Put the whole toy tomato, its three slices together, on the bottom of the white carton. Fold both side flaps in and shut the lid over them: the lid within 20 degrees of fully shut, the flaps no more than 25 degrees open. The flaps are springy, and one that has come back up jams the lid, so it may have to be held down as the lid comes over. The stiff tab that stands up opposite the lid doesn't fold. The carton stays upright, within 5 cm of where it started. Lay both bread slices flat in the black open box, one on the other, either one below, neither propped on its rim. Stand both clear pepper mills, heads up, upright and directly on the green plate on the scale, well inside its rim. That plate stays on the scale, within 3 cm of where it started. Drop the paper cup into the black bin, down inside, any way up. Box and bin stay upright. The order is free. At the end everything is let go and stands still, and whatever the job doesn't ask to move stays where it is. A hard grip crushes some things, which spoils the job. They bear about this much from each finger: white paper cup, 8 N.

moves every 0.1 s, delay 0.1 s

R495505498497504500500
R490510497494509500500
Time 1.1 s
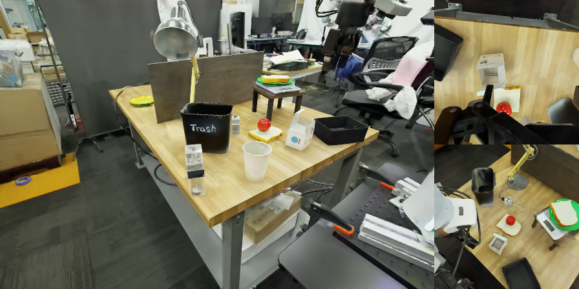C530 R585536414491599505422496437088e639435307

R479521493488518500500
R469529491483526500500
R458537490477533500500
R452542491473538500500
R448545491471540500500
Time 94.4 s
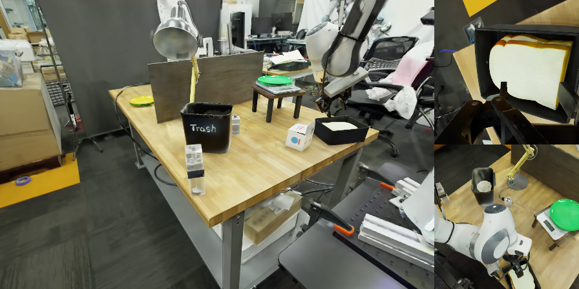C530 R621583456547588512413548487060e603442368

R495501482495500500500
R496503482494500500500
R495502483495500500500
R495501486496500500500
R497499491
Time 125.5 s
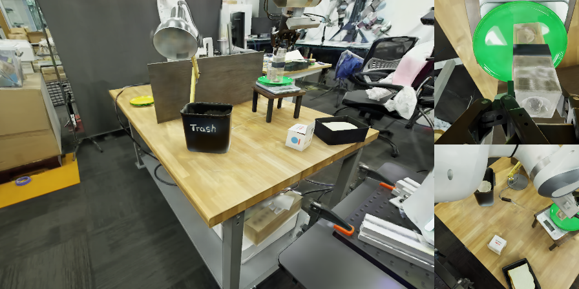C530 R574536526492593535404502471046e598457386

R504504506
R504503506
R504504505502500500540
R504504503501500500540
R503503501500500500540
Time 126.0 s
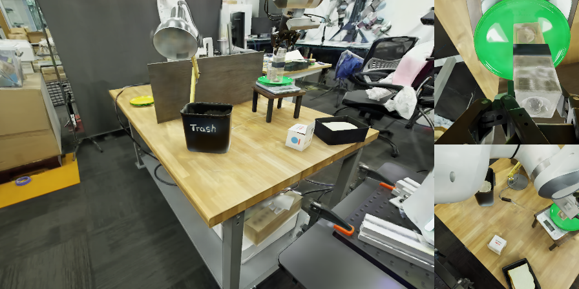C530 R575536527492592537404503471053e598457387

R501503499500500500534
R499500498500500500521
R498499498500500500509
R499498497
R499498498
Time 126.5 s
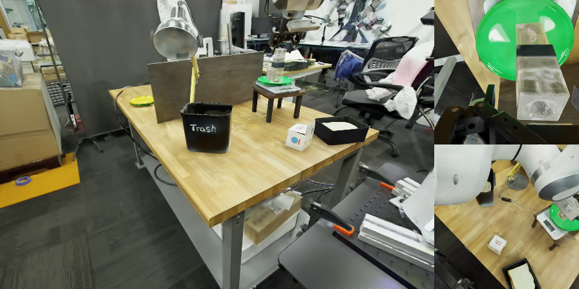C530 R575537528492592537404503472086e598458387

R500498498
R500498498
R500498498
R500498498
R500498498
R500499498
R500499497
R500500497
R500501498
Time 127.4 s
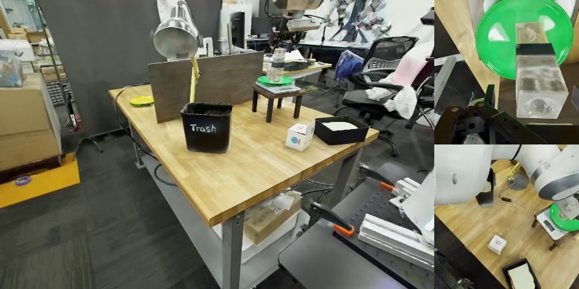C530 R575536528491592537404503471086e598457387

hold
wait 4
R502491496
R502482493
R504468486
R505457479
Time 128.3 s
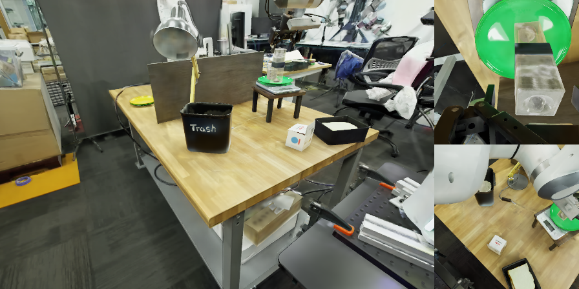C530 R575533527491592538404502471086e599455384

R508453468
R511453459
R513458451
R514463446
R512472450
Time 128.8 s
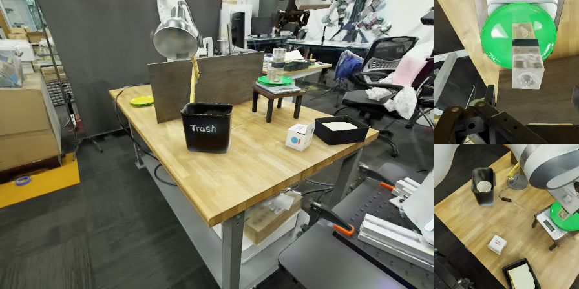C530 R578515515490592538404502470086e603445373

R509478457
R506488471
R504495484
R503499494
R502501500499502498500
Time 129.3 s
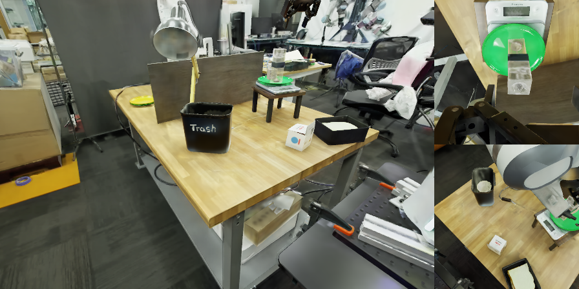C530 R580510504489592537405501470086e607438363

R501500502500502498500
R500499503
R500498503
R500498503
R501498503
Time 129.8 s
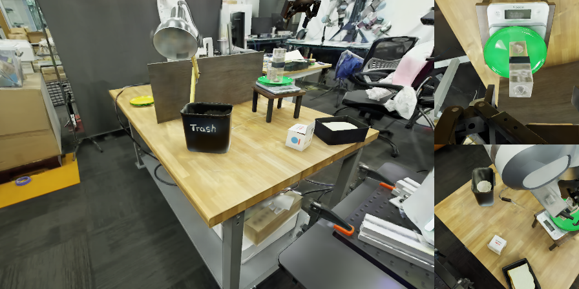C530 R580510504491592537404502472086e607438362

R501498503
R500498503
R499499502
R499500502
R499501502
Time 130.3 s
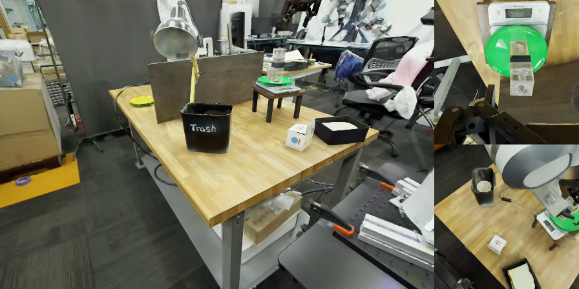C530 R580509504491592537404502472086e607438363

R500501502
R500501502
hold
hold
hold
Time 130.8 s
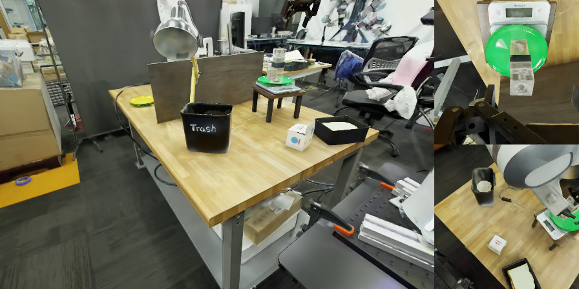C530 R580510505492592537404503472086e607438363

hold
hold
hold
hold
hold
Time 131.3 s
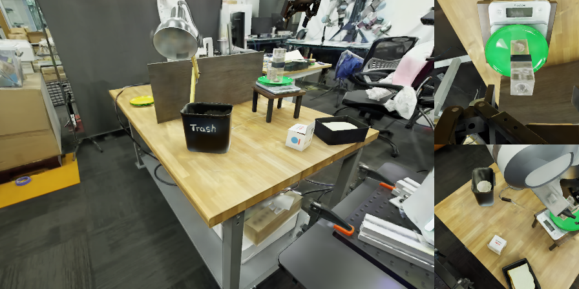C530 R580510505492592537404503472086e607438363

hold
hold
hold
hold
hold
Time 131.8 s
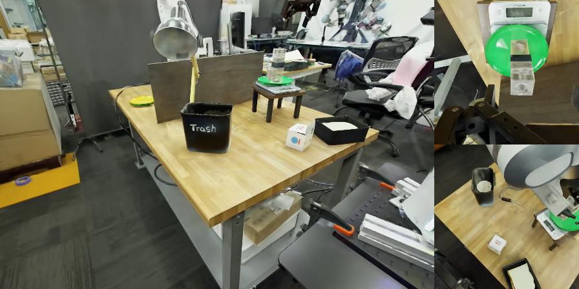C530 R580510505492592537404503472086e607438363

hold
hold
